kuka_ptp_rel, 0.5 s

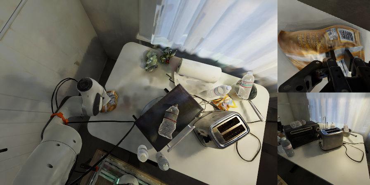R joints 72 33 -30 -115 24 141 91, 443 406 46, 0 0 -100, 90 44 0, 22. Camera 415 122 898, 19 10 -98, 43 -90 -1

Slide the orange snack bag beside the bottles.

PTP_REL {A1 2.67, A2 -8.26, A3 -2.02, A4 -13.83, A5 -1.65, A6 6.49, A7 -0.95}
